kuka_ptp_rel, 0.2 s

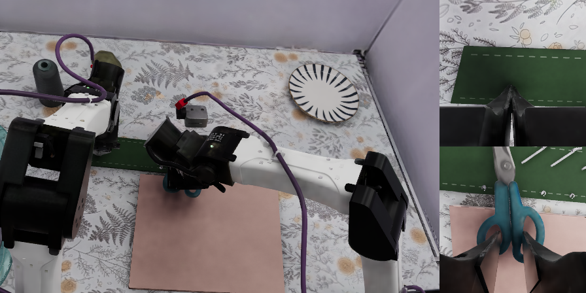R joints 55 122 97 -45 30 51, 314 46 65, 57 -5 -82, -3 -100 4, 28. L joints -14 113 75 -28 -4 -7, 409 215 20, 40 -3 -92, -9 -100 -1, 0. Camera -112 203 858, 52 -25 -82, -13 -97 22

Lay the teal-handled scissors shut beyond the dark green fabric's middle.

R: PTP_REL {A1 -2.30, A2 1.79, A3 2.68, A4 -0.50, A5 -0.21, A6 -0.86}
R: GRIP(0.0)
